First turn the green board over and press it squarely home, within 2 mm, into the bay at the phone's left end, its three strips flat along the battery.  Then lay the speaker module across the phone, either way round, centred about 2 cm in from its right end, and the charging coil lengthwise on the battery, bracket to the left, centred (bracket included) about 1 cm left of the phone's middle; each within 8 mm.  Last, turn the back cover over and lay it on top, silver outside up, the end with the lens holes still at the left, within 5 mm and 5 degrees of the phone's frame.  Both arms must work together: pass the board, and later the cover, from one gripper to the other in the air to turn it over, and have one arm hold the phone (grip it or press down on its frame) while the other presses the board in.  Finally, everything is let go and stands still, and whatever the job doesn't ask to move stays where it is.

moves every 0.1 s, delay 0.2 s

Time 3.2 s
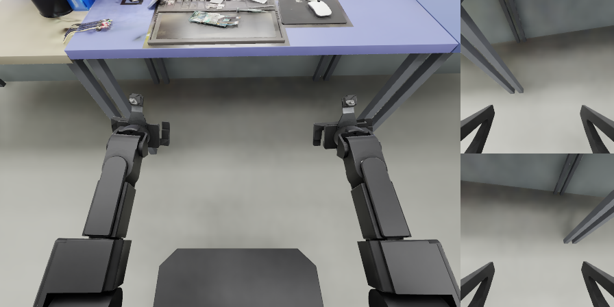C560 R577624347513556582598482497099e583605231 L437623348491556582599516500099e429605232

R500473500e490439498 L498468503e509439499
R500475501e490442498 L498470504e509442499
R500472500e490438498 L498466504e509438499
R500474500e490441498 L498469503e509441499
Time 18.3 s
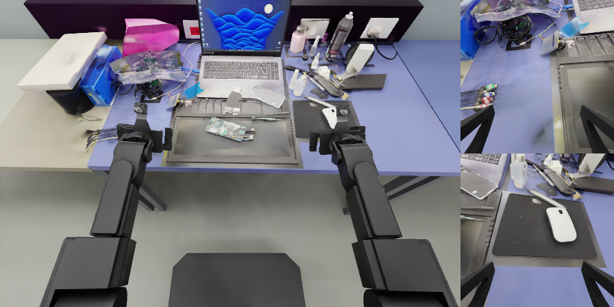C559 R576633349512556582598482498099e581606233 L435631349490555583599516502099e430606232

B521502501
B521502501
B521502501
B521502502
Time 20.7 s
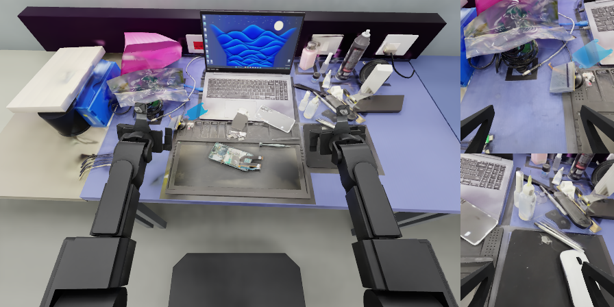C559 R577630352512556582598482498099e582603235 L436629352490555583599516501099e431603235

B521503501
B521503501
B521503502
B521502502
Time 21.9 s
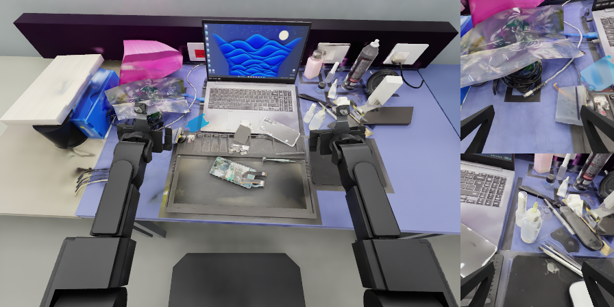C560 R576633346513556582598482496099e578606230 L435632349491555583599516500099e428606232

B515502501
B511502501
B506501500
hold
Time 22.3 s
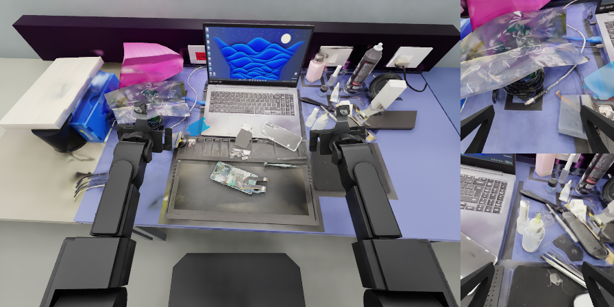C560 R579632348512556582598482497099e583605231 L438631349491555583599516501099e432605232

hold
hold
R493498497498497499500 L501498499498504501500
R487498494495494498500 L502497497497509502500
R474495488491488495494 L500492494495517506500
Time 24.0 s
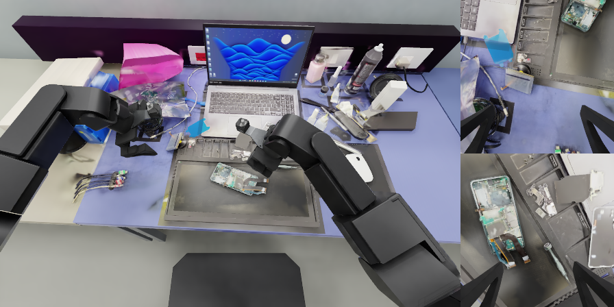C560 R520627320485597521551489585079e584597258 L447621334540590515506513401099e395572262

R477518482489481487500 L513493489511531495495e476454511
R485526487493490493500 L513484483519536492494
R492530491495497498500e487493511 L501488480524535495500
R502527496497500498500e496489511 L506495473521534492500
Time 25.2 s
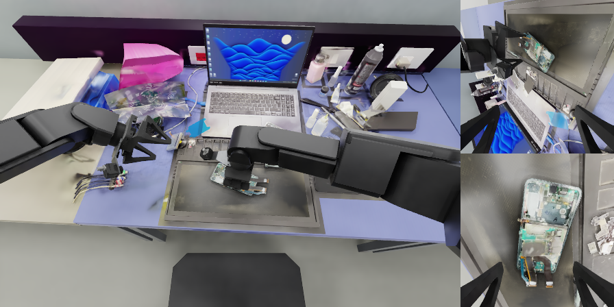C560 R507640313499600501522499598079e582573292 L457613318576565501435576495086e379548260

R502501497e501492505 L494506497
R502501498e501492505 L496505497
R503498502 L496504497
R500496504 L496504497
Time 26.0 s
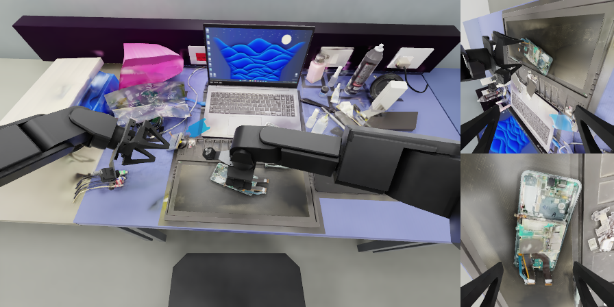C560 R509641313500600500523500597079e583572293 L456614317577564499436577501086e379548260

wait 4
R499502500500500500492
R498505500500500500492
R498511501500500500491
R497516501500500500495e490497505
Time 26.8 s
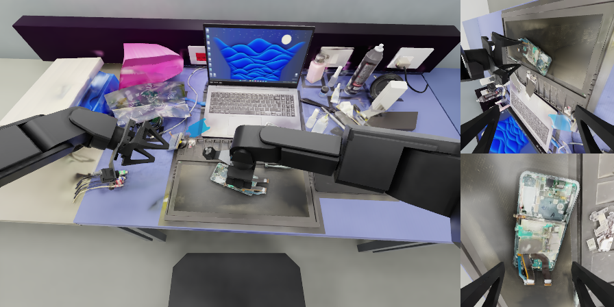C560 R509641313499600501523500597073e582571294 L456614317577564499436577501086e379548260

R498517500e489496506
R497513499
R496507502
R497506500
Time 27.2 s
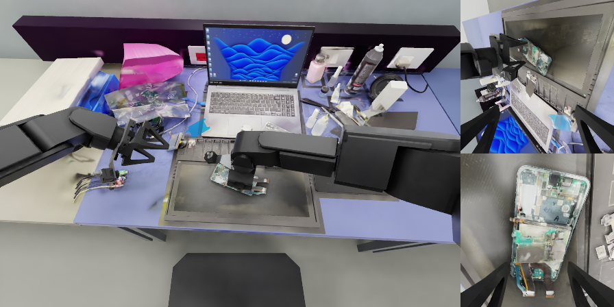C560 R509646313499600500523500597067e581571295 L456614317577564499436577501086e379548260

R497504500
R496502499e494498503
R496501498
R496500499
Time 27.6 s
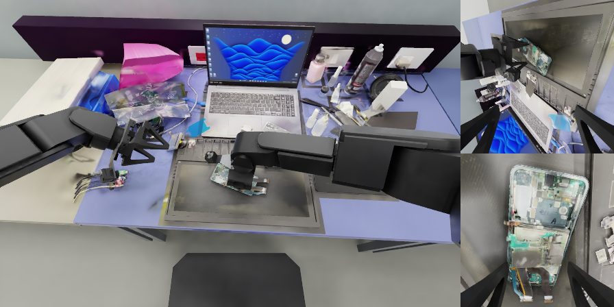C560 R509648313499600501523500597067e580571295 L456614317577564499436577501086e379548260

R495498501
R496499501
R498499501
hold
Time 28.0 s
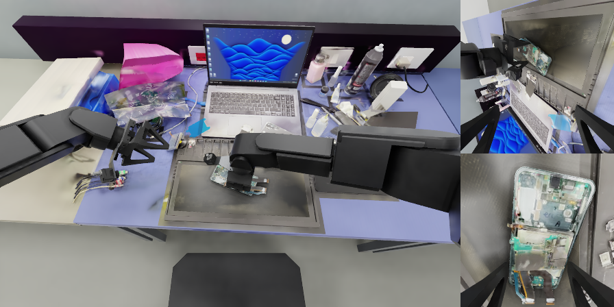C560 R508649313499600500523500597067e580570295 L456614317577564499436577501086e379548260

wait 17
R500500500
R500501500
R500503500
R500504499
R501505498
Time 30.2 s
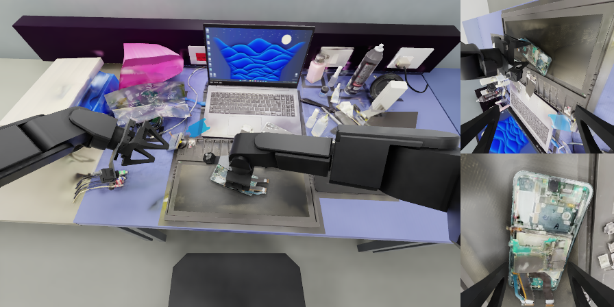C560 R508649313499600501523500597067e579570295 L456614317577564499436577501086e379548260

R501506497
R502505497e496496503
R501504496e496495504
R501501497499500498495
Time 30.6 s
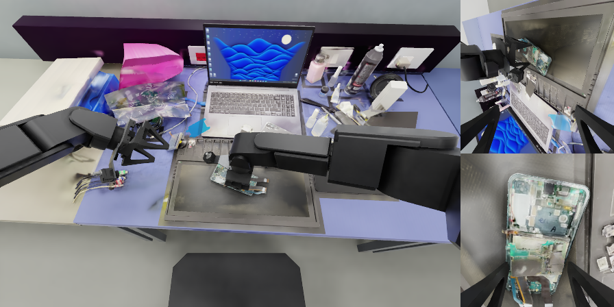C560 R508650314498600501523499597067e578570296 L456614317577564499436577501086e379548260

R501501497499500499495
R500501497499500500490
R502501497499500500490
R502501497499500500490
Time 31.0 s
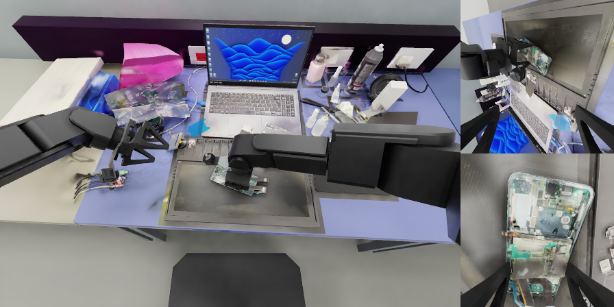C560 R507650314500600501523499597061e577569297 L456614317577564499436577501086e379548260

R502501498499500500495
R501500498499500500495
R502500498500500499495
R501500499500500499505
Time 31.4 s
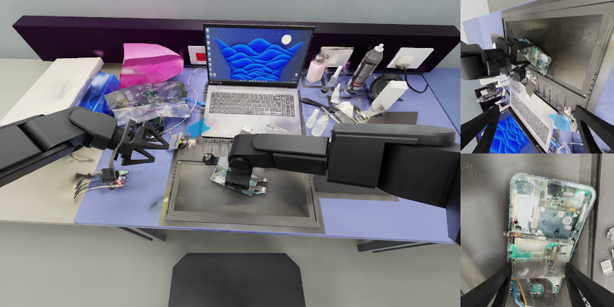C560 R507651314499600501523500597059e577569297 L456614317577564499436577501086e379548260

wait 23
R500496500
R500492500
R498483500500501502500 L501498500500500499500
R497475501499501503500 L502498500
R496469503496505509500 L507499502501500494500
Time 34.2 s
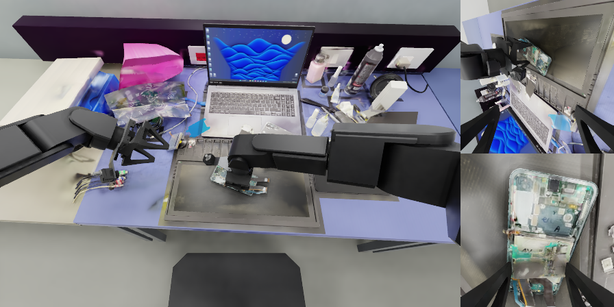C560 R508650313501600500524500597060e578569297 L456614317577564499436577501086e379548259

R493465509495510514500 L513498503501500489500
R495465512494514517500 L518500505501500485500
R496468510492516519500e528494492 L524498508503500481500
R496470508491517520500e528498488 L525498510503499481500
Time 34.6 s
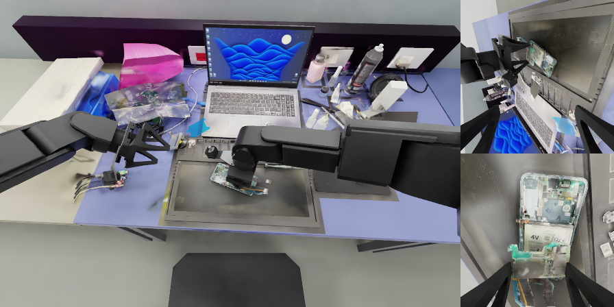C560 R508643312491599492532511594060e583568296 L458615316583556499444583502086e380551259

R498472505490517520500 L523500508502499482500
R496472505489517521500 L523498509502500481500
R497471506490517520500 L523498510502499480500
R498470508491518520500 L523499511502498481500
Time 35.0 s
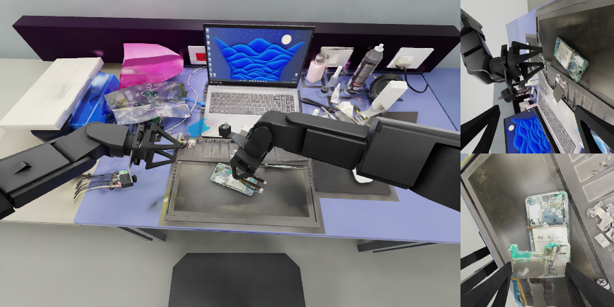C560 R507633314460589481549539578060e594569290 L469614317596529499471596507086e387562261

R498470507490518520500 L523500509502499481500
R499471507490517519500 L523499510502499481500
R498470508491517520500 L524500511502499481500
R499469508491517520500 L523500510502499481500
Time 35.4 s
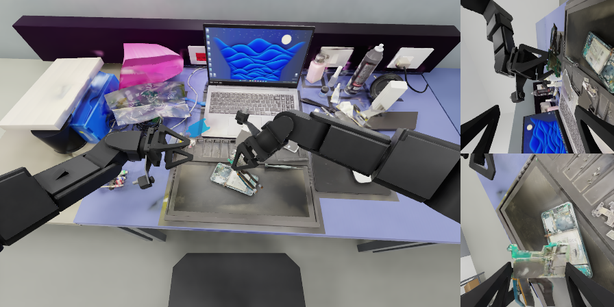C560 R506626315437575480553561560060e601572283 L477613319600505498495599510086e396573263

R501470507490518519500 L523500510502498481500
R501470507490518519500 L525498509501498484500
R500469507491517520500e507517471 L527497508501498487500
R500472507493514517500e504515474 L528491506501498492500
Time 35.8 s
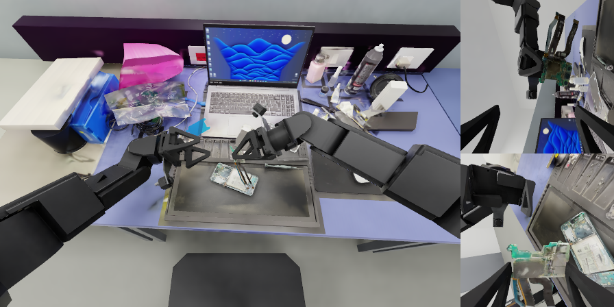C560 R505617316416552488546582535060e606577274 L486613321598479497521597513086e409583265

R499474506494512514500 L530489505500498496500
R499478505498508509500 L524488500e508498509
R499481505501504506500 L519487500502501497500e506496510
R500486504501502504500 L514489500502503498500
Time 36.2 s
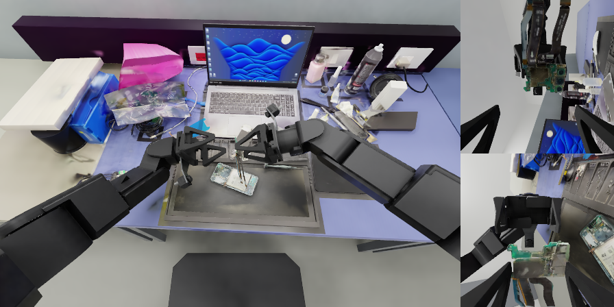C560 R506612318406535499534593516060e607582266 L495612323596471500529595513086e418588267

R500487504502501503500 L508487505502501498500
R500488504502501502500 L506488504
R500489504 L505490502
R500488504502501502500 L505491502
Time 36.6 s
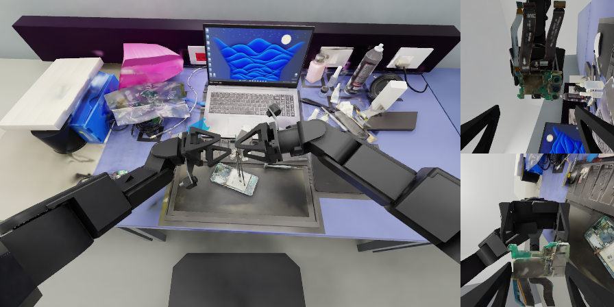C560 R506611318406533500532593515060e607582265 L498612322596471499529595513086e419587269

R500491503 L504491502
R499494502 L504492502
R499496501 L504493501
R500497501 L503497501
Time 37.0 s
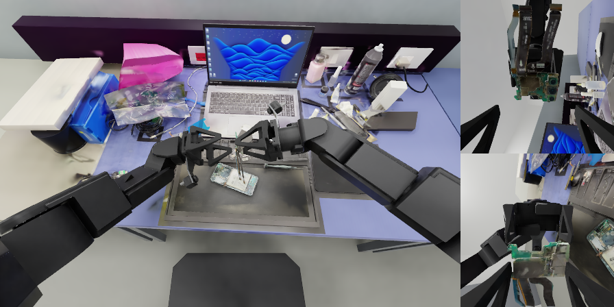C560 R506609318405532501531594516060e608582265 L498611322595470499530594514086e419587269

R500497501 L501498500
hold
hold
hold
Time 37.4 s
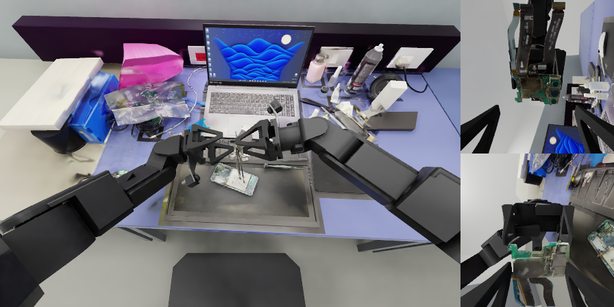C560 R506608319405531502531594516060e608582265 L499610322595469498531594514086e419587269

hold
L501498500
L504498500
L508496500
L511495499
L511494498
L510494498
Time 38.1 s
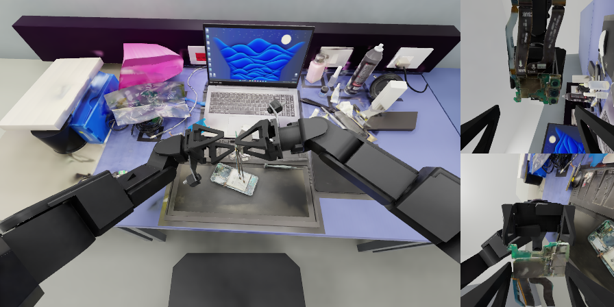C560 R506608319405531502531594516060e608582265 L501609323595469500530594514086e419587270

L509496499
L509495499
L509496499
L508496498
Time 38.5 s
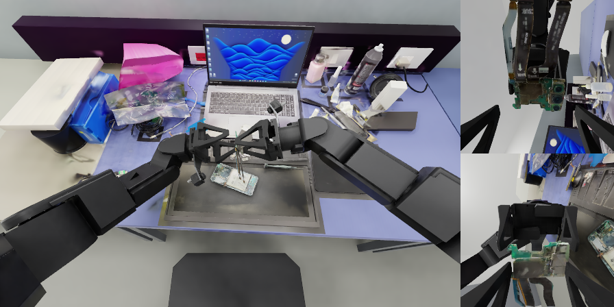C560 R506608319405531502531594516060e608582265 L503608323595469499531594514086e420587270

L508496499
L506497498
L504497498
L503498499
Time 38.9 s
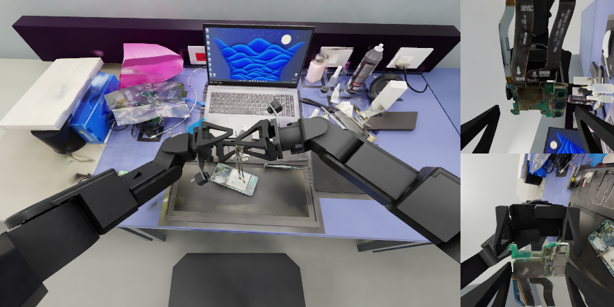C560 R506608319405531502531594516060e608582265 L506607323595469499531594514086e421587271

L502499499
L502499499
L502499499
hold
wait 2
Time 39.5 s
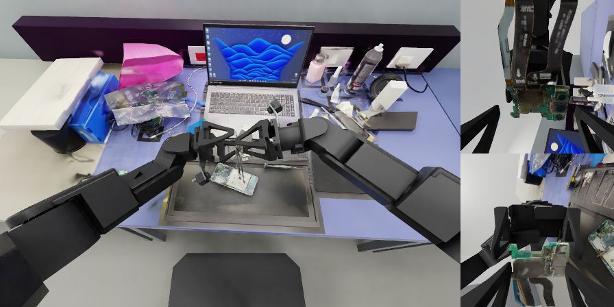C560 R506608319405531502531594516060e608582265 L506607323595469499531594514086e421587271

L500499500500500500495
L500499500500500500495
L500499500500500500490
L500499500500500500490
L500499500500500500490
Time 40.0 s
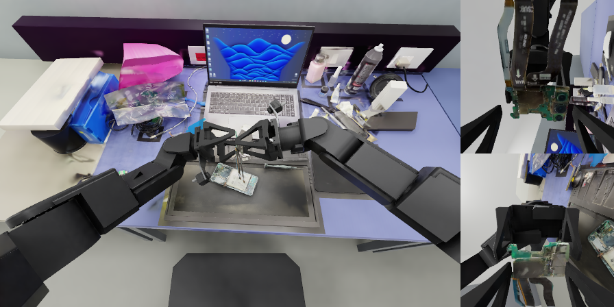C560 R506608319405531502531594516060e608582265 L506607323595469499531594514078e421587271

L500499500500500500490
L500499500500500500490
L500499500500500500490
L500499500500500500490
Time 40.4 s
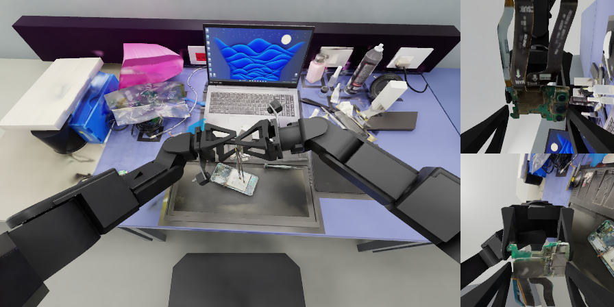C560 R506608319405531502531594516060e608582265 L506607323595469499531594514063e421587271

L500499500500500500490
L500499500500500500495
L500499500500500500495
L500498500500500500495
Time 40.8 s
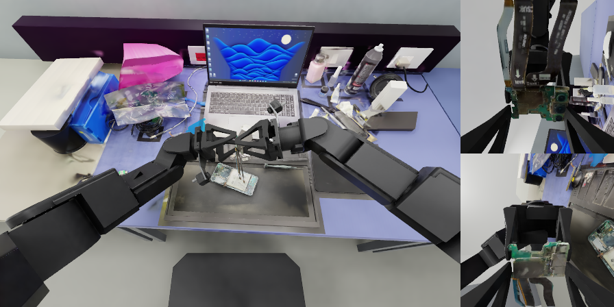C560 R506608319405531502531594516060e608582265 L507607323595469499531594514060e421587271

L500499500500500500505
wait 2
R500499500500500500520
R500499500500500500520
R500499500500500500514
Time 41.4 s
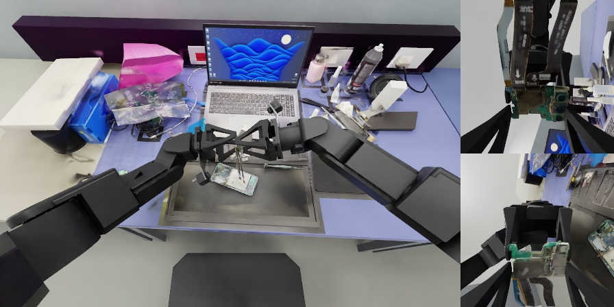C560 R506608319405531502531594516062e608582265 L507607323595469499531594514060e421587271

hold
hold
hold
hold
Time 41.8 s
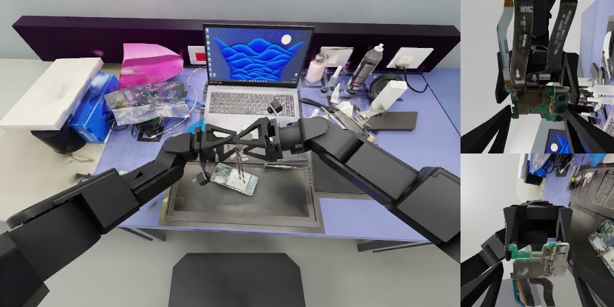C560 R506608319405531502531594516079e609582264 L507607323595469499531594514060e421587271

R506497499
R512495499
R523496498499502498495 L499501500497497504500
R532499497498504496495 L498504500494495507500
R529516489495510489490 L491507495488493515500
R522532483491515483490 L488513496483488522500
R511543472489516479490 L486509489482488524500
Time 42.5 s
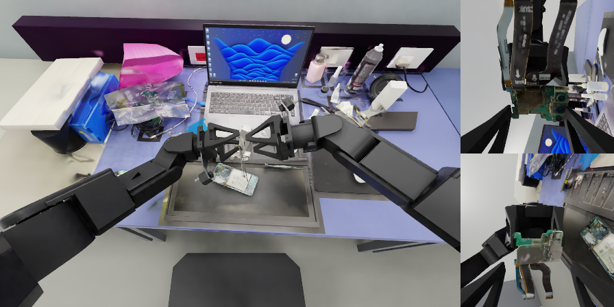C560 R514608320407536507536592512073e613580262 L508609325597478507521597508060e417585270

R506548470489518477490 L492507486481488525500
R500546469490515480490e485521482 L496504485481489525500
R495544472491513483490e477526484 L496499490482489524500
R486536483493509492490 L496498494482488524500
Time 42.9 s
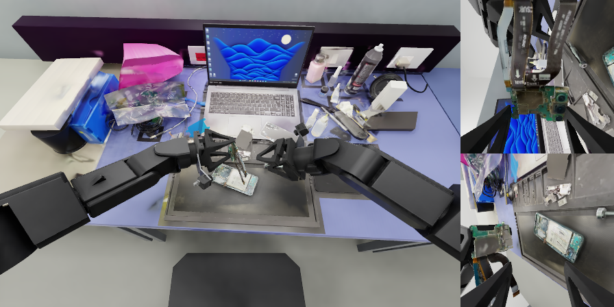C560 R523627314429566524564575483057e615581256 L501620324592524530483596477060e402577267

R487530493497503496490 L496502493481487524500
R496530500499502496490 L496504494482487524500
R497529498498501497490 L499504498482487524500
R497520496498500498490 L500502503482486524500
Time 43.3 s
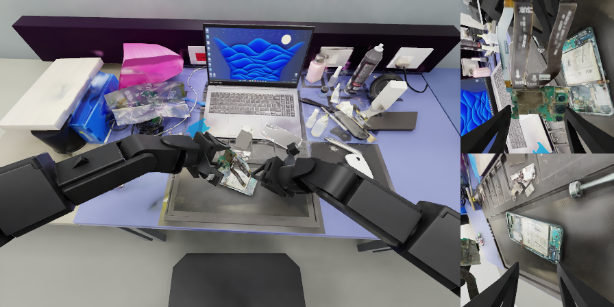C560 R519641310440575527569566471039e607589253 L495628320561573531454564439060e403571273

R497514495498499499490 L497505507482485524500
R499508495499499499490 L492512508481483525500
R500506495500499499490 L488517508480482526500e542511517
R499505495500499499490 L490522508485486520500e533502517
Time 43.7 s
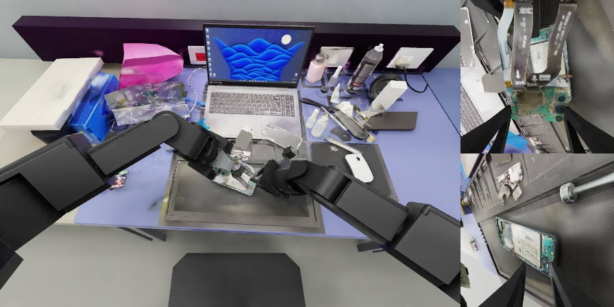C560 R519645310440576526569565470025e605590253 L495630318528594518450531419060e414575280

R500505494499499499490 L490526507489489515500
R500505494499499499492 L489529502493494510500
R499504495499500499494 L494531500496497504500
R499502497 L498523496497498501500e505499502
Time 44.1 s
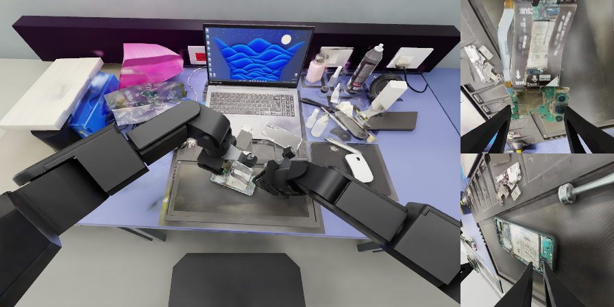C560 R519646310440576526570565470008e605590253 L491639321500600503461503408060e426577286

R498500498 L497518494497499502500e502498502
L495510496
L495503502
hold
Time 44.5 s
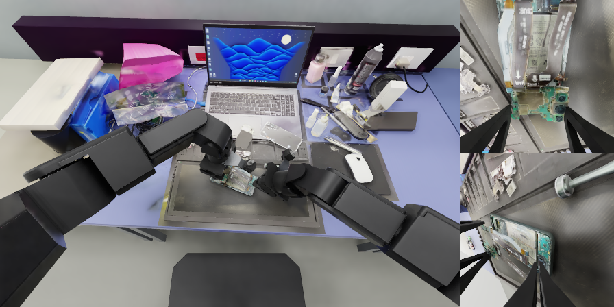C560 R518647309441576525570565470002e605591253 L492645319500600500462500408060e429578287

hold
hold
hold
hold
hold
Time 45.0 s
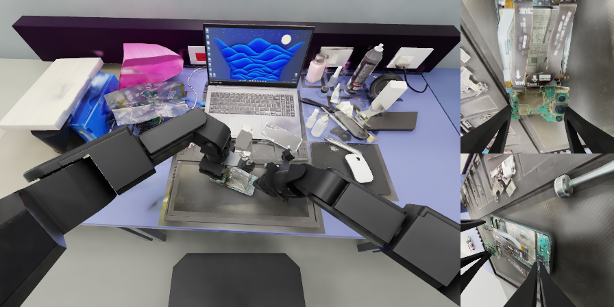C560 R518647309441576526570565470002e605591253 L491646320499600500462499407060e429577287

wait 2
R500501501 L501501501
R500503502 L502502502
R500506502 L502502501
R501507503 L501502500
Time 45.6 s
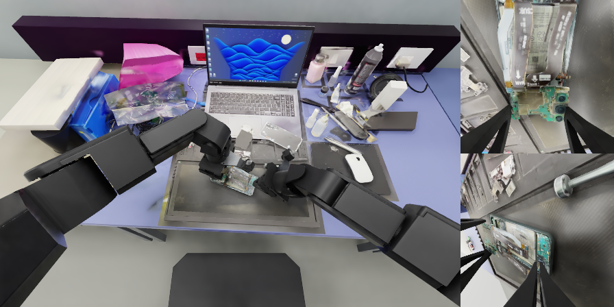C560 R518647309441576526570565470002e604591253 L491647320499600500462499407060e429577287

R500505502 L499501500
R501504502
R501503502
R501503501
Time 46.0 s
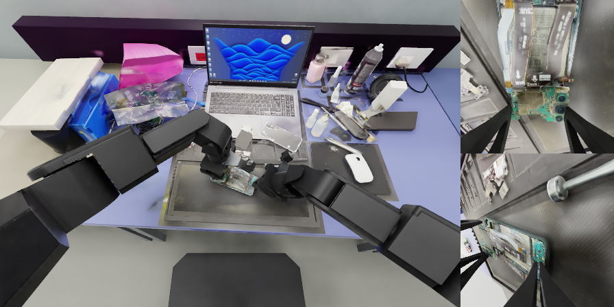C560 R518650310441576526570565470002e604591253 L492647320499600500462499407060e430577287

R501503501
hold
hold
hold
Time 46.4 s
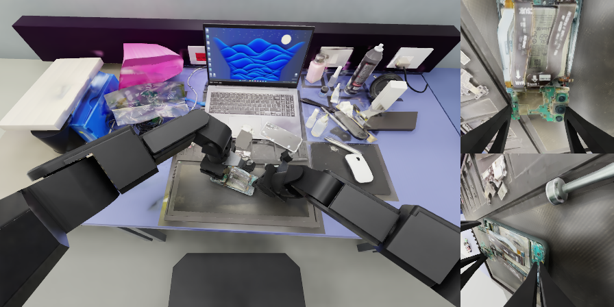C560 R518650310440576526570565470002e603591253 L492647320499600500462499407060e430577287

hold
hold
L500502500
L500503500
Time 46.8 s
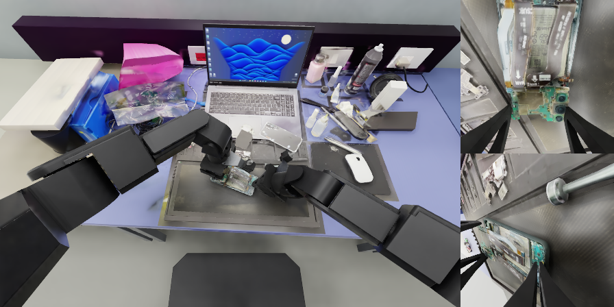C560 R518650310440576526570565470002e603591253 L492647320499600500462499407060e430577287

L500504499
L501505498
L502505497
L502504497
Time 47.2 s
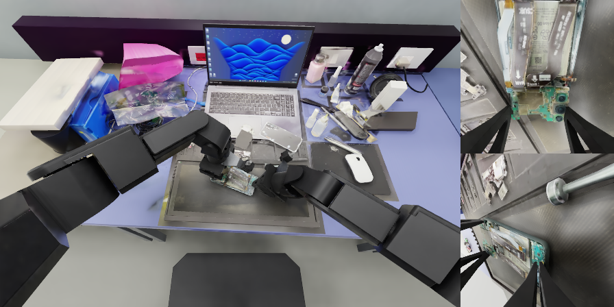C560 R518650310440576526570565470002e603591253 L491649321499600500462500407060e430577287

L501503498
L501502498
L501502499
L501502499
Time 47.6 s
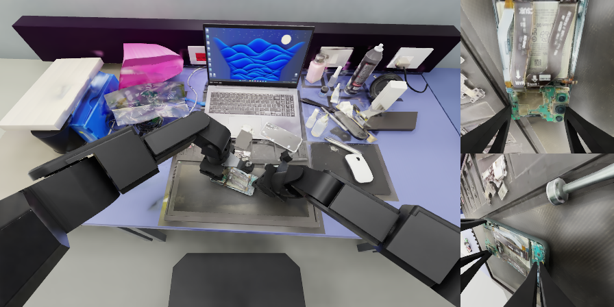C560 R518650310440576526570565470002e603591253 L491650321499600500462500408060e430578287

hold
hold
hold
hold
hold
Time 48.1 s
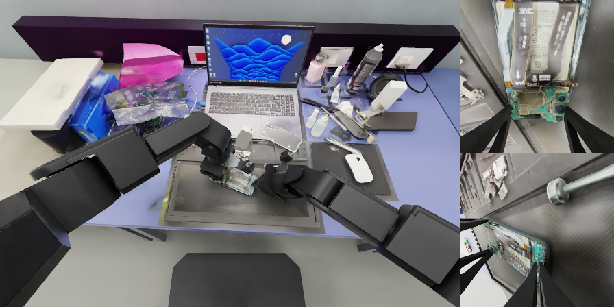C560 R518650310440576526570565470002e603591253 L491650321499600500462499407060e431578287

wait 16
L500499500500500499514
L500499499500500499513
L499499500501500500509
L498499500
L498499500
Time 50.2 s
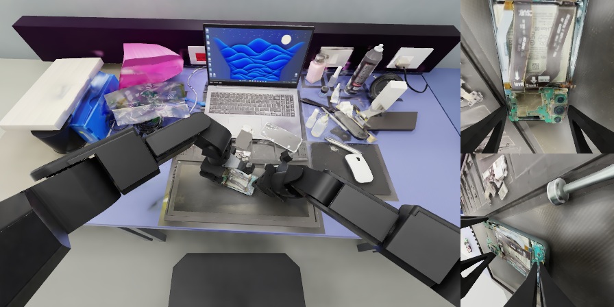C560 R518650310440576526570565470002e603591253 L492651320499600500462499408071e431578287

hold
L499494500
L499490500
L501490500
L502490501
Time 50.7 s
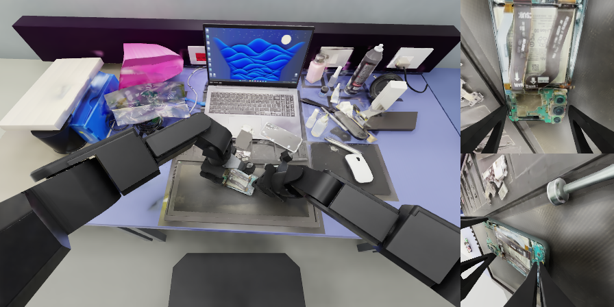C560 R518650310440576526570565470002e603591253 L492650320499600500462500408071e431578287

L504492501500499500478
L505495501500499499478
L504497502500499499460
L503497502500500499472
